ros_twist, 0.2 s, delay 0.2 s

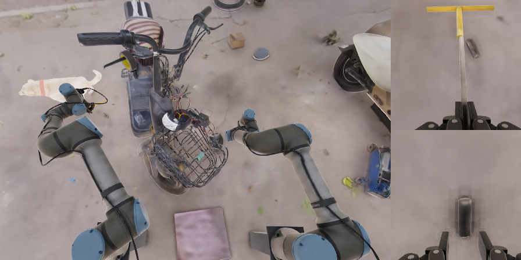R 741 -312 45, 0 0 -100, -99 -13 0, 37. L 798 794 244, 12 6 -99, 42 -91 0, 9. Camera 77 21 1467, 43 1 -90, 2 -100 0

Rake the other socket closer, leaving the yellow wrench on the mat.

right_twist: {linear: {x: 0.000, y: 0.000, z: 0.000}, angular: {x: 0.00, y: 0.00, z: 0.00}}
right_gripper: {position: 0.037}
left_twist: {linear: {x: -0.028, y: -0.011, z: -0.038}, angular: {x: 0.00, y: 0.00, z: 0.00}}
left_gripper: {position: 0.000}
